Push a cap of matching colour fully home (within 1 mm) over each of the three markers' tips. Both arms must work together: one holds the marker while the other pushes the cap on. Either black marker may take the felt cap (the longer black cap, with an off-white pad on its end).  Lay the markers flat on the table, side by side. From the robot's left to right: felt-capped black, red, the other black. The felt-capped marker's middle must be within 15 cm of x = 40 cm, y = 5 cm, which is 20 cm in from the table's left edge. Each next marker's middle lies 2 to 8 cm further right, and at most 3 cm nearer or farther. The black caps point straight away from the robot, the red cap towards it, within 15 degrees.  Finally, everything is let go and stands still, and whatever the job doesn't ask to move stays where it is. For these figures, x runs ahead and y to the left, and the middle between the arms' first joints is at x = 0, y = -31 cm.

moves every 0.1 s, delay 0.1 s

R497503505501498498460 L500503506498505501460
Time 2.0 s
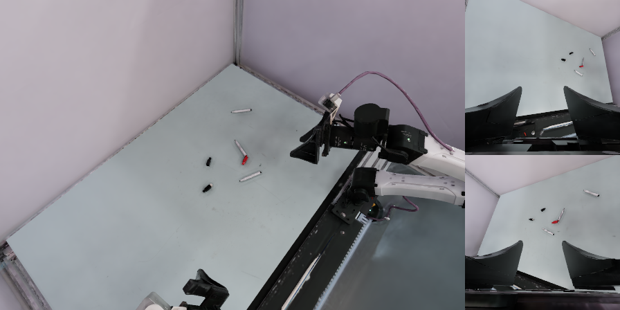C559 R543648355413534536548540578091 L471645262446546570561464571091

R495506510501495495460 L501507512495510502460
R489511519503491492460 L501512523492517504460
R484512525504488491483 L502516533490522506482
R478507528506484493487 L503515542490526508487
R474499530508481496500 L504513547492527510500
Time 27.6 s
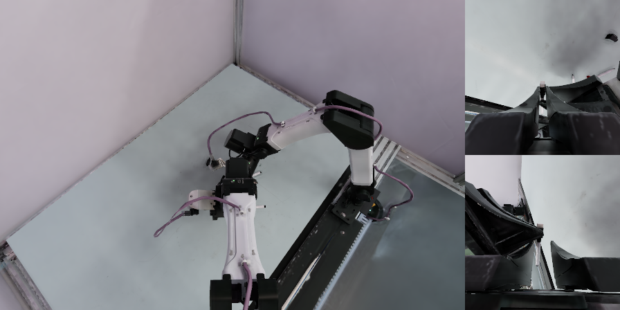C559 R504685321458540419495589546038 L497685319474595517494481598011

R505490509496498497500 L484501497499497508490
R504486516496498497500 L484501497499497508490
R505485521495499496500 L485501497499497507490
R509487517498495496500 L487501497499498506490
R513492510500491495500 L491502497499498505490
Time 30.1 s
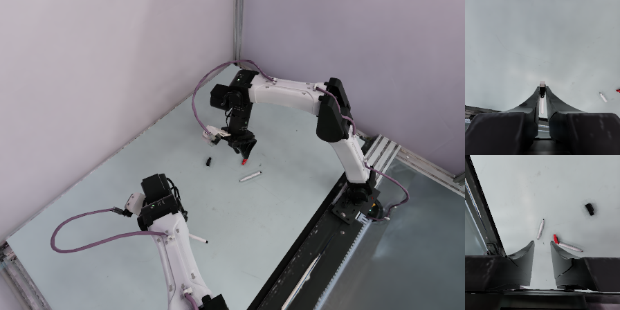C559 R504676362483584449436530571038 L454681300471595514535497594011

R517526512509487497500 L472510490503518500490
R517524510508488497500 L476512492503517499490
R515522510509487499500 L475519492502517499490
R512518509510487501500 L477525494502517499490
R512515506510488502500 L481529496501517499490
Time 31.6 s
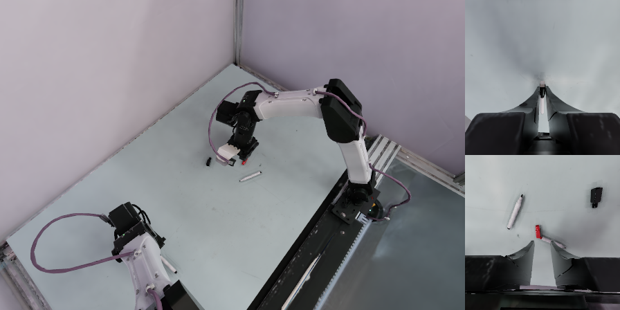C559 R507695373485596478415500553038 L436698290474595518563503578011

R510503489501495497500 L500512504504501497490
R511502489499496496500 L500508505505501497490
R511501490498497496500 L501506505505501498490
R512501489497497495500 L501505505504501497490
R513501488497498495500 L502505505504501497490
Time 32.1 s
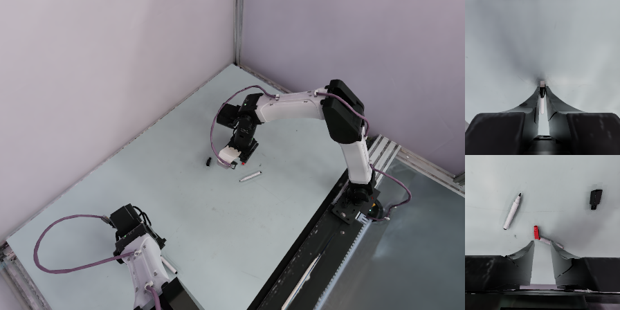C559 R507695373484597481414495550038 L436701290474595518563502577011

R513500488496498495500 L501503505504501497490
R513500489496498495500 L501503505504501498490
R510500491497499496500 L500503503503501498490
R508501493497499496500 L501503501
R505501494498500497500 L501502500
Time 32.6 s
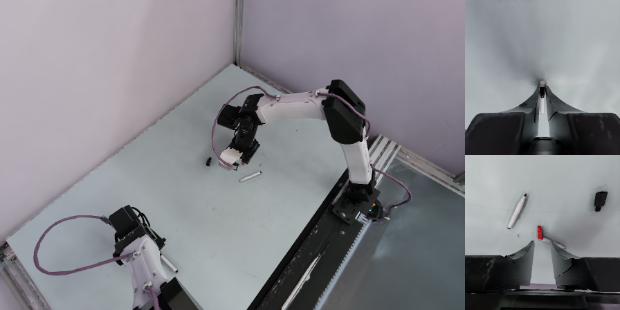C559 R508695372487597480413498549038 L436701292476595522564498577011

R502501496
hold
hold
hold
hold
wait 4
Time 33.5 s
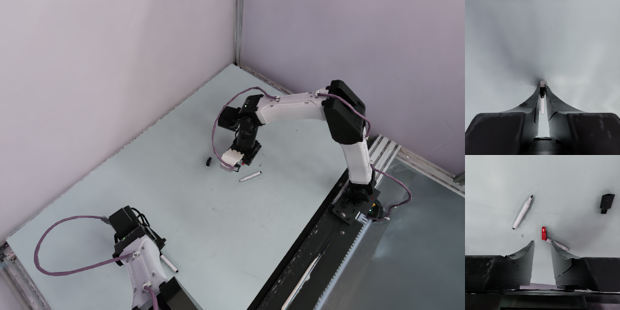C559 R510695370489597479413501548038 L436702292477595523564497577011

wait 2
R497504501 L500500499499500500514
R496507501500500501500 L500499499499500500505
R496513500 L501499500499500500510
R497518500 L501498500
R499523500 L501495499500500500511
R502527499 L501492499500500500508
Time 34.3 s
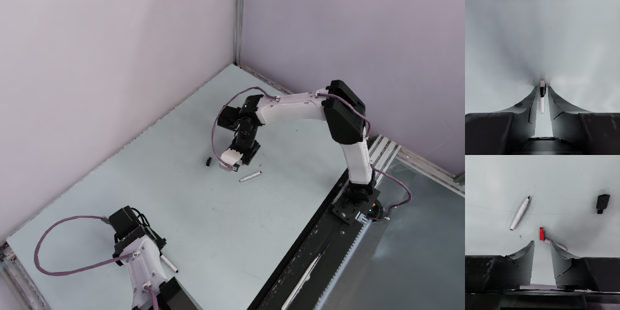C559 R508696371487597479413498549038 L436702292477595522564497577022

R503527498 L502486499500500501505
R503524499 L502480499
R502518499 L501480500501500501506
R503515499 L499480502502500502506
R504514498 L497480504503500503505
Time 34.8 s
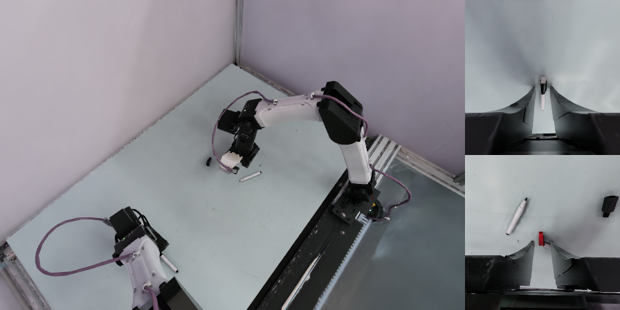C559 R508700371486597479413498549038 L438702290480596520564498577032

R504514498 L496480506503500503500
R505514498 L495480506503500504500
R505513498 L495480507503500504500
R505512498 L494482507504500504500
R503508499 L495486506503500503500
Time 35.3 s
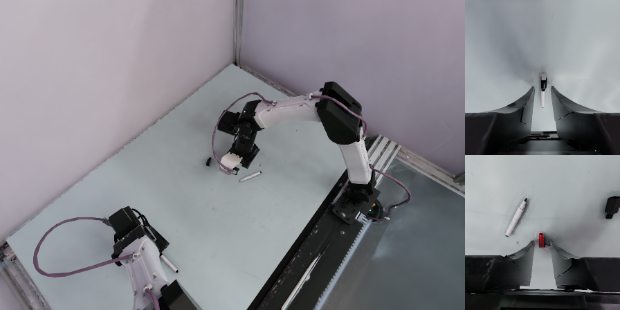C559 R509702371488597479413499549038 L438699290479596520564498577034

R501503500 L498495503
R501502500
R501502500 L501504500
R501502500 L501504500
R501503500 L501504499
R501503500 L501503499
R501502500500499500463 L500503499
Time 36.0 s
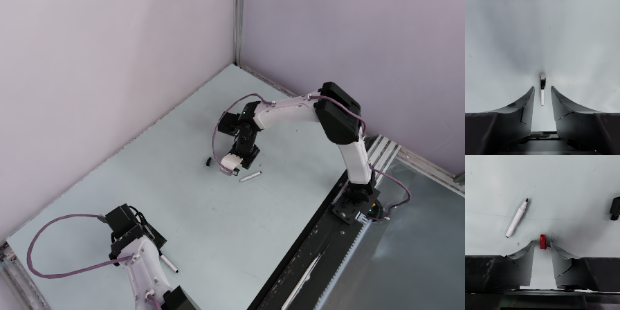C559 R509702370488597479413500549038 L437696291477595523564497577034

R501502500500499500463 L501503500
R501502499500499499475 L501503500
R501504500500499499488 L501503500
R501503500500500499488 L500503499
R501503500500500499488 L500503499
R501502500 L502494502501501501500
L504485505502502502500
R501499500 L510475514504503504500
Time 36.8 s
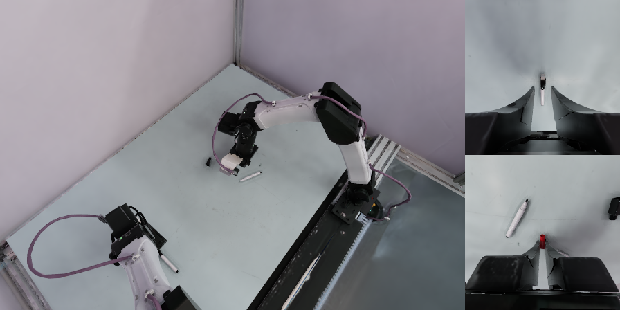C559 R509702370488597479413500549013 L437696291477595522564497577034

R501496500 L516466523506504505500
R501494500 L517463527508504506500
R501490500 L520462532509503506500
R500485501 L520466533509501506500
R500481501 L523469535508501506500
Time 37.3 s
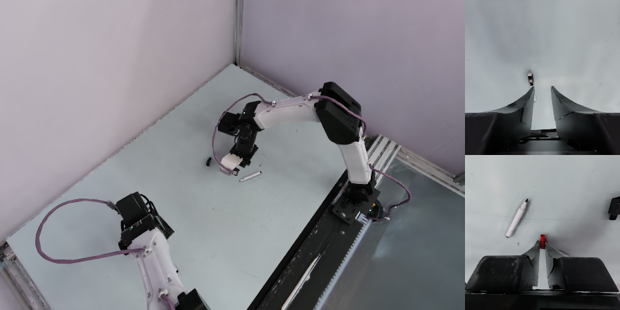C559 R509702370488597479413500549013 L442689299475593527569497572034

R500475501500502500490 L526471538508501506500
R498469502500504501490 L526472539508501506500
R497465504501506502490 L525474538509500505500
R500457507501508502490 L524477538509499505500
R505450510501511502490 L525482538508499505500
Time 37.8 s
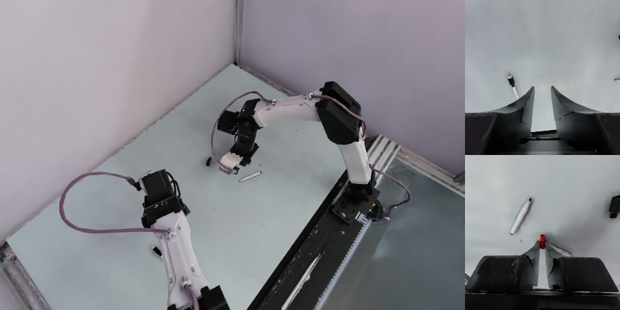C559 R510699370491597478414503551013 L454681314471589536574497568034

R508443513501512503490 L525485540508500505500
R517440520501514503490 L525489541507500505500
R524439526502514504490 L524492541507500504500
R529440529502515504490 L523492542508499505500
R533448530502514504490 L523492543508499505500
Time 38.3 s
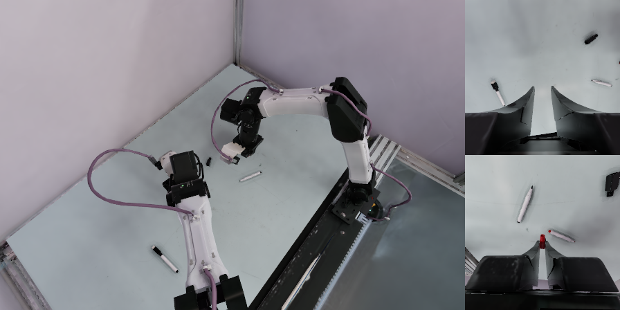C559 R514690374490597477420506559013 L464678327468585542577497564034

R534455530502513504490 L524492544509500505500
R536460530502512504490 L524492545509500505500
R538467530502512503490 L524493545509500505500
R541474528501511502490 L524493545510500505500
R542478527501510502490 L525493545510500505500
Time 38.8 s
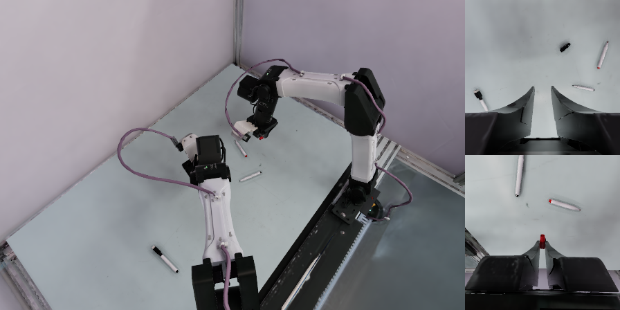C559 R526683386486597480431505572013 L474678342466581548579498561034

R530480517501506502490 L516494532508499504500
R529481518502506503490 L516494533508499504500
R530482519503507503490 L517495535508499504500
R536484523503508503490 L522495542509500505500
R538485528503509504490 L528498544509501505500
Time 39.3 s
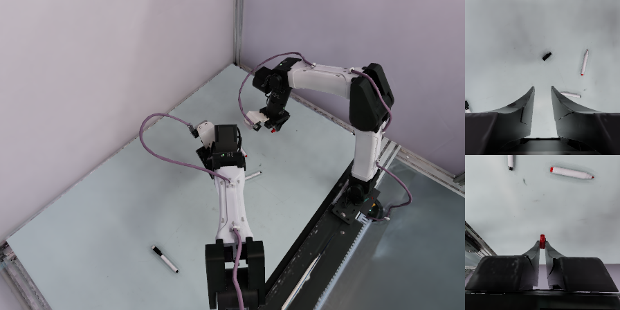C559 R538684394487597479439509579013 L482677355463576553581498559034

R535487529504508504490 L530501543509502504500
R530488526504506504490 L528501542509501504500
R523488521505504504490 L524502542509500504500
R518488518505501504490 L524503542509500505500
R515489515505500504490 L524506539508500505500
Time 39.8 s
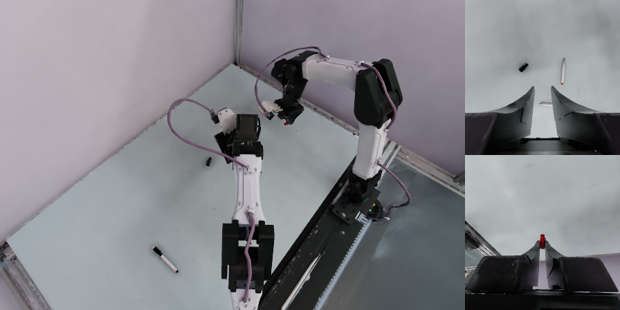C559 R550686403484597479448510585013 L493680371463570561584498554034

R511488511505499504490 L517505526506500504500
R507487508504500503490 L515509520504500503500
R504486506504500503490 L511509516504500503500
R503485505504500503490 L510507520506500504500
R502485505504500503490 L510508517505501504500
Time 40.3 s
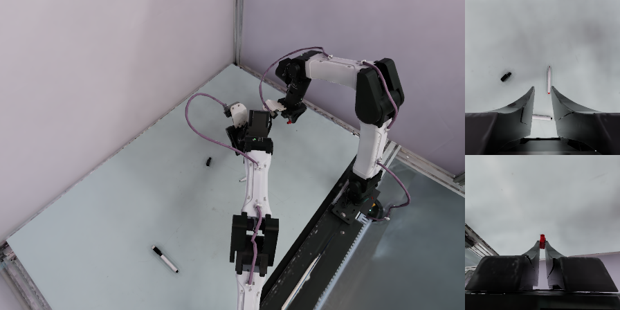C559 R553687405484597480447509584012 L500685381462565565585498552034

R502485505504501503490 L511506516505501503500
R502485504504501503490 L509503514506501503500
R501486504504501503490 L506500512506501503500
R500489502503500502490 L504500510506501503500
R499494501 L503504509505501504500
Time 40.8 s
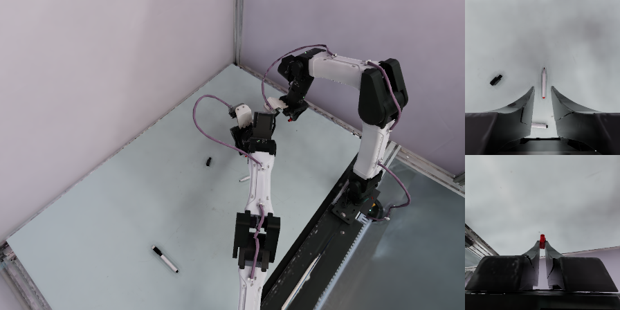C559 R553684406482597483447505585012 L503689384461563567586498551034

L504508507504502504500
L504508506504502504500
L504506505504502503500
L504500505504501502500
L503493506505500502500
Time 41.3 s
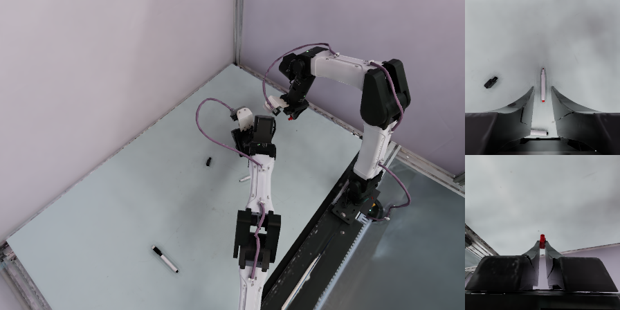C559 R553683406481597484447503585012 L503694385461562568587500550034

L503489506505500501500
L503490506504500501500
R500502500 L503491505504500501500
R501503499 L503491505504501501500
R501503499 L502492504503501501500
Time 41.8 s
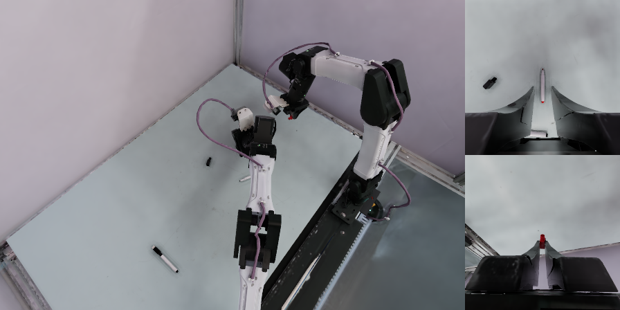C559 R553682406481597484447503585012 L504693386460560570587499550034

R500503499 L501494502
R500503499 L499497499
R500503499 L498498499
L499498499
L499498499
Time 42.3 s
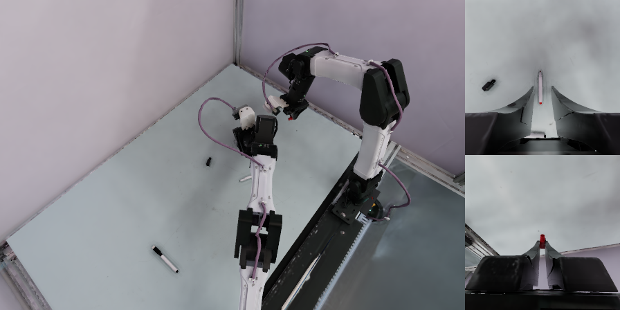C559 R553683406481597484447504585012 L504692387461558571587499549034

L499498499
L499498499
L499498499
L499498499
L499498499
L499498499
L498503499
L497508498500499500500
L498513499
L500512502
L500507505504499500500
L500508506504499500500
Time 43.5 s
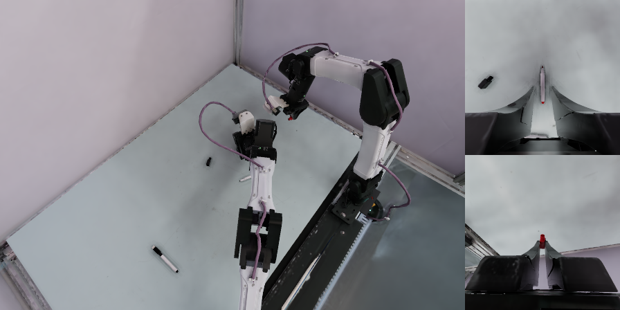C559 R553683406481597484447504585012 L504697385460561569587501549034

L500508505503499500500
L500507505503499499500
L499507505
L499508503
L500507503
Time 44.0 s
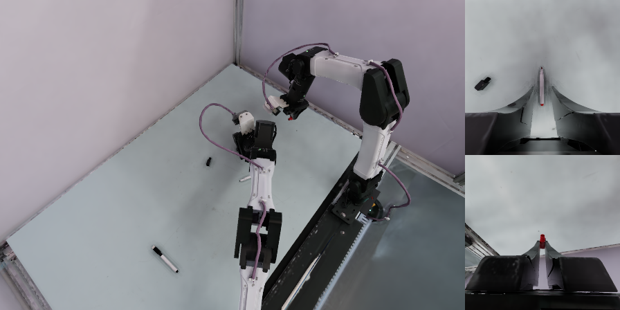C559 R553683406481597483447504585012 L504698386460559570587500549034

L501508502
L500507502
L500507502
L500507502
L500507501
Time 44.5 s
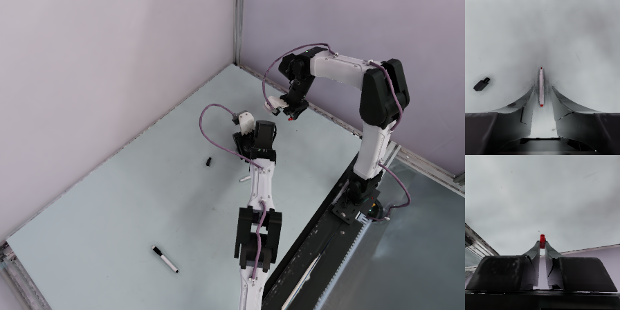C559 R553683406481597483447504585012 L504698386460558571587499549034

L500507501
L500508500
L500508499499500500465
L500508499499500500465
L500507499499499500477
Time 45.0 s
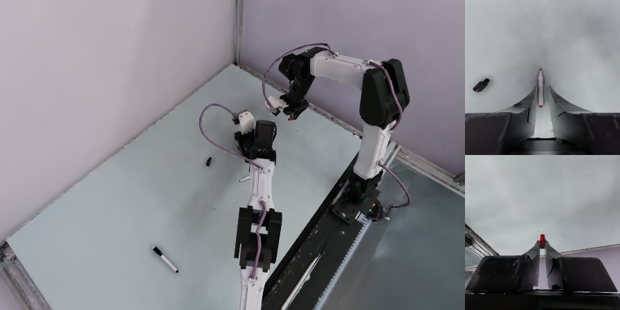C559 R553683406481597483447504585012 L504698387460558571587499549011

L500507498
L500506498
L499506498
L499505498
L500504498
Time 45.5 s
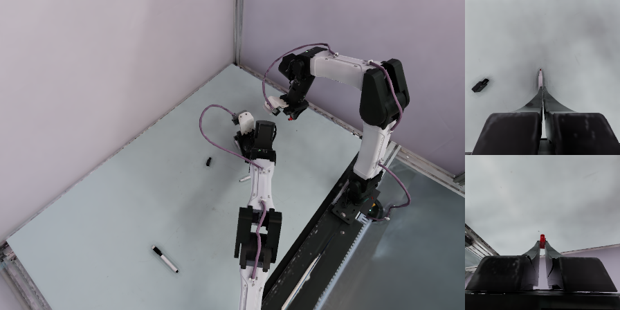C559 R553683406481597483447504585012 L504698387460557572586498550000

L500500498
L501497498
L500490498
L501483498
R495496493500496500490 L500475496500502496500
R490493485500491500490 L501468495502504491500
R483489474500487500490 L501460487505506486500
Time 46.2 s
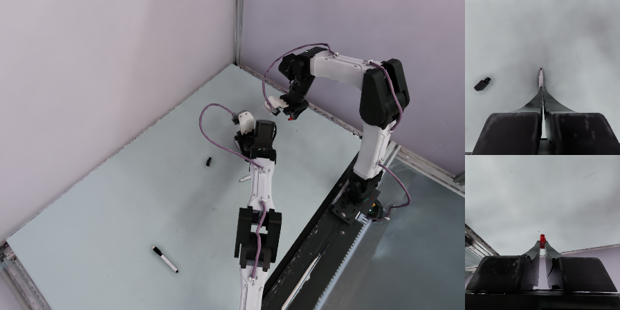C559 R553683406481597483446504584012 L504698386460559570586499550000

R476484464500482500490 L501450478507508482500
R477481464500483500490 L499446479509508482500
R478478463500484500490 L498441481512507481500
R479478463500485500490 L500437483516507481500
R477478461500485500490 L501440477516508481500
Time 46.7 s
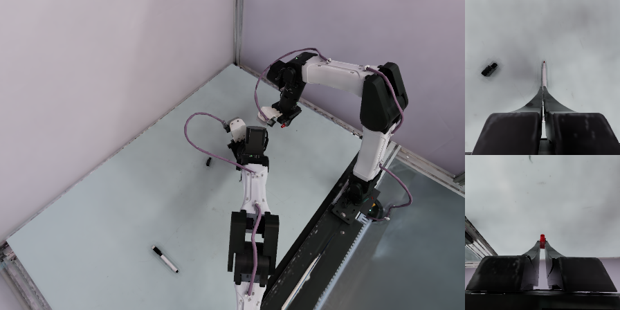C559 R544681395485597480432505573012 L503695374474567569588486546000

R482480470501488501490 L503444487515506485500
R481479471501489501490 L502444489517506485500
R480478472501489501490 L502447485517507484500
R474477466501487501490 L501454472515508483500
R478478473502490502490 L499453482514506487500
